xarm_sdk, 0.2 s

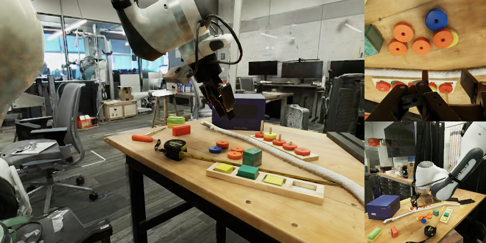R 561 111 100, 38 -19 -91, 37 93 -4, 45. Camera 58 -288 220, 64 74 -21, 75 -66 -1
arm.set_servo_cartesian([561.3, 110.6, 100.4, -177.7, 24.9, 159.0])
arm.set_gripper_position(466)

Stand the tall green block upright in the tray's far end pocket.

arm.set_servo_cartesian([533.6, 83.6, 102.3, -180.3, 27.0, 166.3])
arm.set_gripper_position(461)
